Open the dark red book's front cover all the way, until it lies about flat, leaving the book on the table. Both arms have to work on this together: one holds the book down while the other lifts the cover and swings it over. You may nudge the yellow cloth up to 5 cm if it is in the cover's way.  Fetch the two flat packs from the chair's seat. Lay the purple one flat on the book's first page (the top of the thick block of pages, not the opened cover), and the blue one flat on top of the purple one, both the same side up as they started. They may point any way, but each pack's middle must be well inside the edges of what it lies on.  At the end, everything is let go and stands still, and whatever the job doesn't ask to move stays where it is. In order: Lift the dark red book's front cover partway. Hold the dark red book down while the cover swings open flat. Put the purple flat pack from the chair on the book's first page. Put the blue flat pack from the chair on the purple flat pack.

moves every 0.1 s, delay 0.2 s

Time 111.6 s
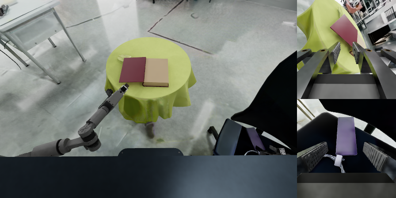C559 R677718291496574567600500506081e628615207 L465645355526542587565426516030e377625254 E500558

R499504503
R499504503
R499504503
R500503503
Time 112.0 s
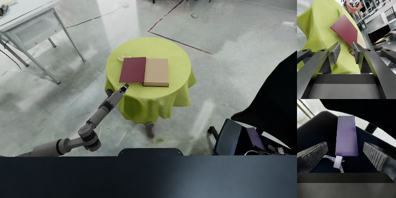C559 R677720292495574567600500506081e629616209 L465645355526542587565426516030e377625254 E500558

R500504503
R500504503
R500504503
R500504503
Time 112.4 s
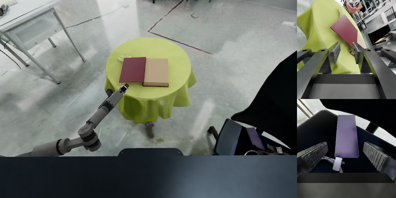C559 R677721293495574567600501506081e629617211 L465645355526542587565426516030e377625254 E500558

R500504503
R500504503
R500504503
R499504504
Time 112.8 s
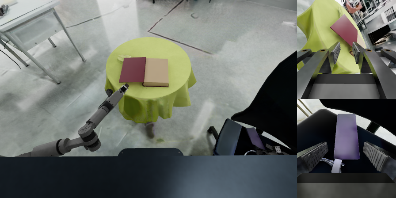C559 R677723294495574567600500506081e629617212 L465645355526542587565426516030e377625254 E500558

R500503504
R500502502
R500503501
R500504500
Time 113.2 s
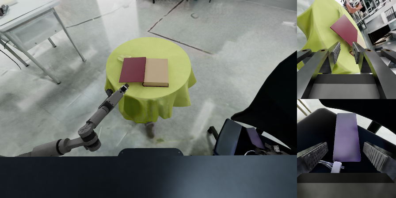C559 R677724295495574567600500506081e629618214 L465645355526542587565426516030e377625254 E500558

R500504500
R500504500
R500504501
R500505500
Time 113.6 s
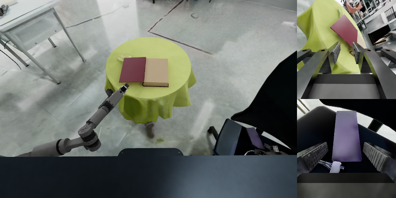C559 R677726295495574567600500506081e629619215 L465645355526542587565426516030e377625254 E500558

R500500500
R500500500
hold
hold
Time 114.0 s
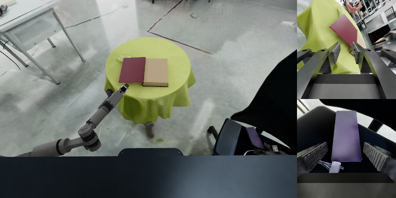C559 R677726296495574567600500507081e630619216 L465645355526542587565426516030e377625254 E500558

R500498500
R500495500
R500496500
hold
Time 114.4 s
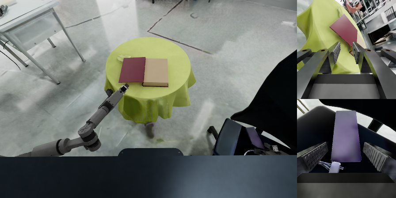C559 R677725296495574567600500507081e630619216 L465645355526542587565426516030e377625254 E500558

hold
hold
R500501500500500500460
R500501500500500500460
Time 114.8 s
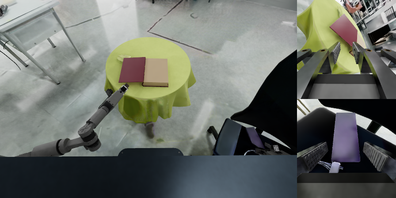C559 R677725296495574567600500507081e630618215 L465645355526542587565426516030e377625254 E500558

R500500500500500500460
R500500500500500500460
R500501500500499500460
R499501500500499500460
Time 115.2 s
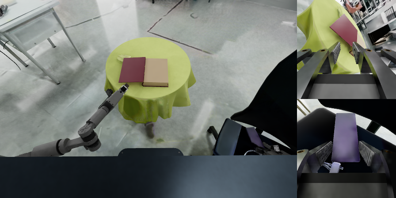C559 R678724296496574567600500507063e630618215 L465645355526542587565426516030e377625254 E500558

hold
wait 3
R499490499
R498481498
R498485492
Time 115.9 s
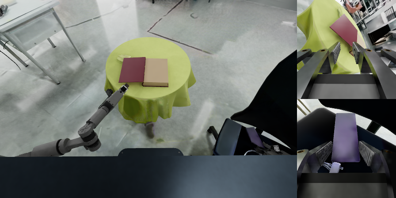C559 R677724296495574567600500508063e630618214 L465645355526542587565426516030e377625254 E500558

R498492488
R497494487500499500490
R497494487
R498495487499499500490
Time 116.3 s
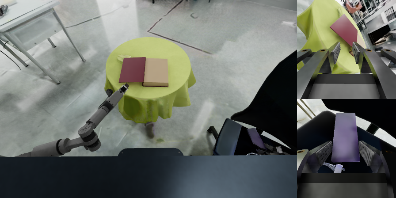C559 R675719292494574567600501508063e628615207 L465645355526542587565426516030e377625254 E500558

R498494487499498500490
R498494487
R498494486
R498496491500499500490
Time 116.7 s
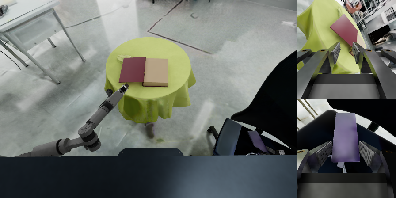C559 R674717286493575566599501510063e628613203 L465645355526542587565426516030e377625254 E500558

R499497491500497500490
R500497488500496500490
R500496486499497499490
R500496486499497499490
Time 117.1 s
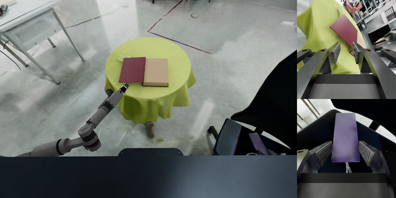C559 R673715282490575566599501514063e628611200 L465645355526542587565426516030e377625254 E500558

R499496487499496500490
R499497487499496500490
R500496486499496500490
R500496486499496500490
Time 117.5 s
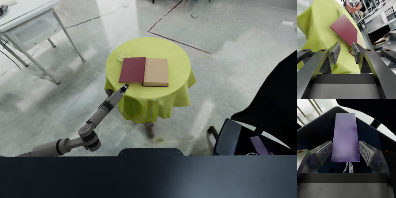C559 R673713276487576564598500519063e629609198 L465645355526542587565426516030e377625254 E500558

R501497491
R500497491500497500490
R499497488500496500490
R500496487500496500490
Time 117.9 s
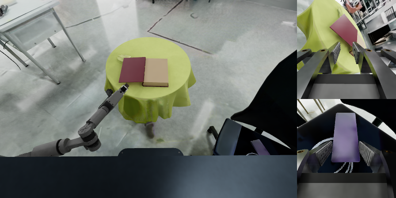C559 R673712272485576563597501523063e631607196 L465645355526542587565426516030e377625254 E500558

R500496486499496500490
R500496486499496500490
R500495487499496499490
R500495487499496499490
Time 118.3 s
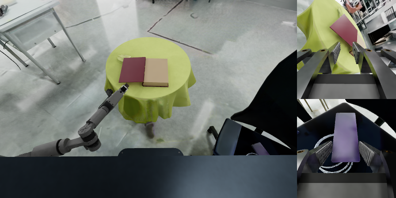C559 R672710265480577561595501530063e633605195 L465645355526542587565426516030e377625254 E500558

R499496486500496500490
R500497491500497500490
R496487482500490500490
R491476470501483500490
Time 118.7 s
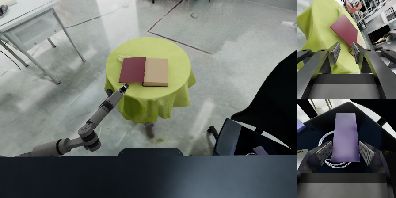C559 R672709260478578559594501534063e635602192 L465645355526542587565426516030e377625254 E500558

R487467485503482502490
R481462504505482504490
R478460522506483504490
R478461532507485505490
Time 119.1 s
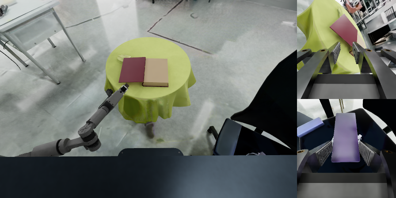C559 R665696254460574555582501558063e640596190 L465645355526542587565426516030e377625254 E500558

R477463539507487506490e512502511
R478466542507489506490e511506515
R478467545507489506490
R478468544506490506490
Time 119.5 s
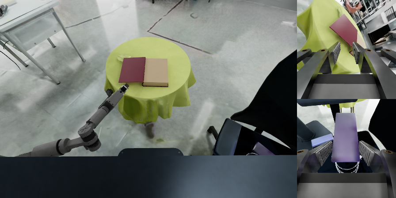C559 R656680269444564552569501572063e646594193 L465645355526542587565426516030e377625254 E500558

R477467545506490506490
R476468544506490507490
R475468544505490506490
R474469543505491506490
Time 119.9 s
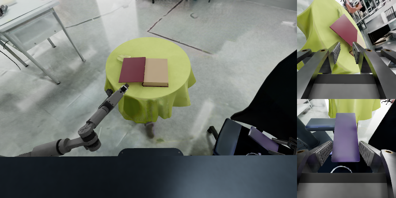C559 R646666287431554549558501582063e652596202 L465645355526542587565426516030e377625254 E500558

R480480529503494504490
R489491516501497501490
R492494510501498501490
R492494510
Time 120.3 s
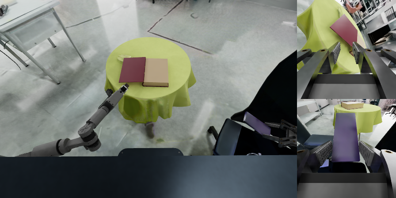C559 R638658300424548544550500586063e656598210 L464645355526542587565426516030e377625254 E500558

R491494511501499501490
R491493510
R492493510501498501490
R492494510
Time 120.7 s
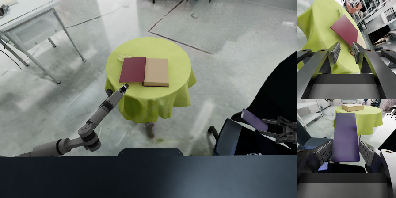C559 R634655304423547544549500587063e657599211 L465645355526542587565426516030e377625254 E500558

R494496508
R493496507500499501490
R491496508
R490495510
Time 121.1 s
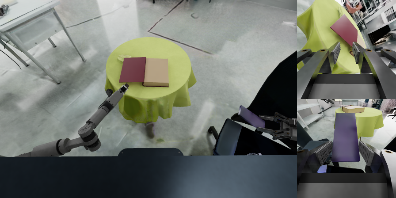C559 R631653307422545542548501588063e657600213 L465645355526542587565426516030e377625254 E500558

R490495510
R491495509501499500490
R491495509e497507507
R490496510501499501490e497507508
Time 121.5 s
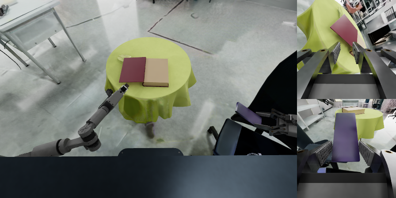C559 R628651311421545542547500588063e657601215 L465645355526542587565426516030e377625254 E500558

R490495511
R493497507
R493497506
R491497508
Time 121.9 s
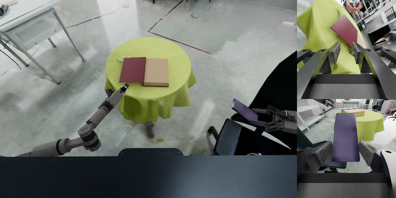C559 R624650314420544541546500589063e656603217 L465645355526542587565426516030e377625254 E500558

R489497509
R488497509
R489497509
R489497509500500499490
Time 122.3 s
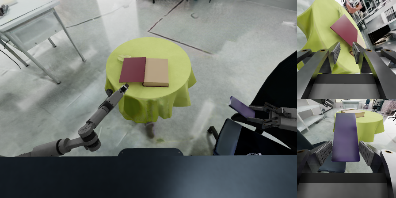C559 R621649318421544542546500589063e656604218 L465645355526542587565426516030e377625254 E500558

R489497509
R489497509
R492498506
R492498506499501500490
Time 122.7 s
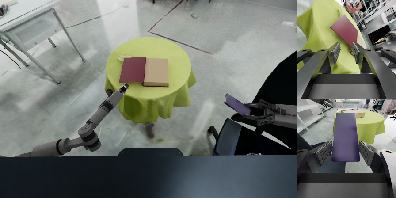C559 R615648322421545541546500589063e655605220 L465645355526542587565426516030e377625254 E500558

R490499508
R488498508
R488498508500501499490
R488498509
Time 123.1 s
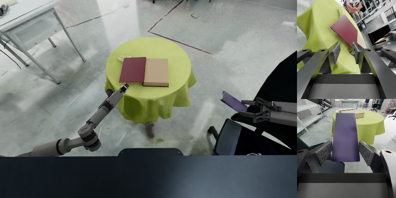C559 R612647325422546542548500588063e654606221 L465645355526542587565426516030e377625254 E500558

R488499508
R488499508500501499490
R488498508
R491498506
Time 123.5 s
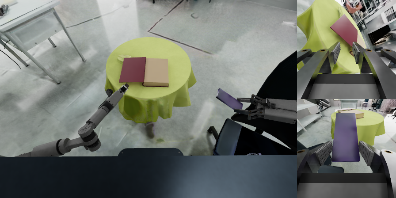C559 R607647328423547543549500587063e653608222 L465645355526542587565426516030e377625254 E500558

R492499506499500499490
R489500507499501499490
R488499508e492507504
R488499508500501499490
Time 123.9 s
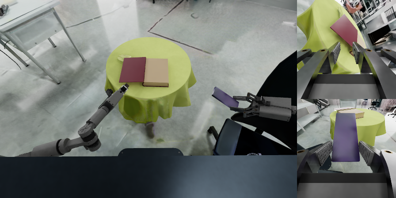C559 R603646331424549544550500587063e652609224 L465645355526542587565426516030e377625254 E500558

R488499508499502499490
R487499508
R487499508500501499490
R488499508
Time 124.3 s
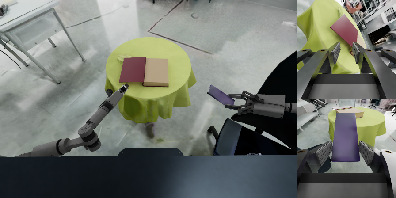C559 R598646334426550545552501585063e650611226 L465645355526542587565426516030e377625254 E500558

R491499505500501499490
R492499506
R489499507499501499490
R488499508
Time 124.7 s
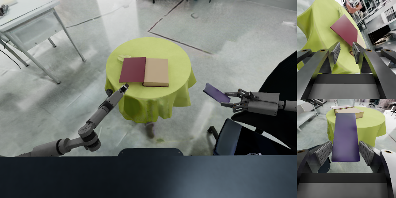C559 R594646337427552545553500585063e648613227 L465645355526542587565426516030e377625254 E500558

R488499508500501499490
R488499508e491508508
R487499508500501499490e491508509
R487499509499501499490
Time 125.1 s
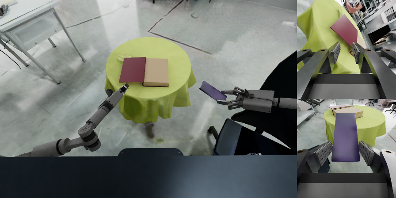C559 R589646340429553546555500584063e647614230 L465645355526542587565426516030e377625254 E500558

R488499508499501499490
R492498506
R491499505500501499490
R489500507
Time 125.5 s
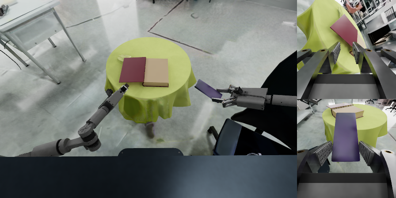C559 R584646343431555547556500583063e644616234 L465645355526542587565426516030e377625254 E500558

R488498508500501499490
R488499508
R487499508499501499490
R487499508
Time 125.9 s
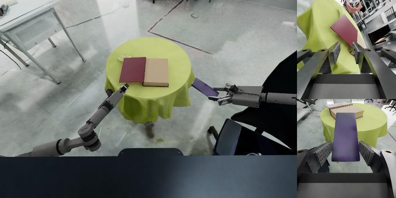C559 R580646346432556548558500582063e642618237 L465645355526542587565426516030e377625254 E500558

R487498509500501499490e488508510
R488499508e487508510
R491498506
R491499506499501499490
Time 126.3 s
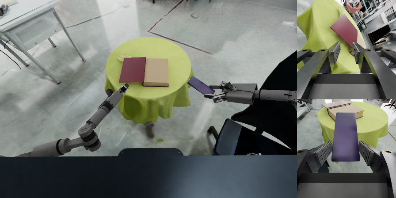C559 R575646349434558548559500581063e639620241 L465645355526542587565426516030e377625254 E500558

R489499507
R488498508500501499490
R488499508
R487499508500501499490
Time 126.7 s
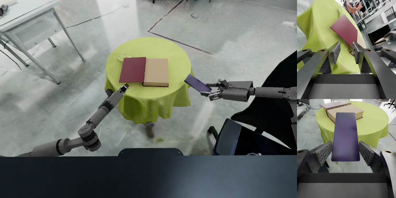C559 R572646353436560549561500579063e636622245 L465645355526542587565426516030e377625254 E500558

R487499508499502499490
R487498508
R487498509500501499490
R491499506
